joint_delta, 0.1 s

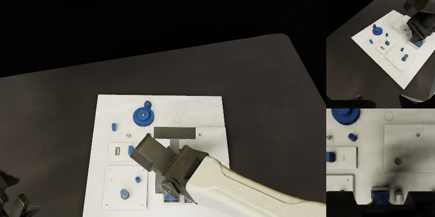R joints 38 101 68 -45 15 52, 268 -52 43, 32 -9 -94, -26 -97 0, 29. L joints 18 85 73 -66 45 71, 298 252 170, 38 -62 -69, -86 -52 0, 74. Camera 141 20 744, 44 -14 -89, -25 -97 3

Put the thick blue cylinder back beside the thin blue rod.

R499478561419500499471
